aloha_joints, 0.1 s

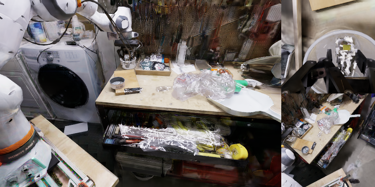R joints 15 44 -7 -75 5 119 -25, 729 130 41, -1 0 -100, -52 85 0, 44. Camera 22 -509 453, 64 48 -59, 59 -81 -2
[0.267, 0.767, -0.130, -1.307, 0.093, 2.085, -0.429, 0.51]

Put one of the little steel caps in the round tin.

[0.260, 0.657, -0.140, -1.345, 0.089, 2.020, -0.444, 0.51]
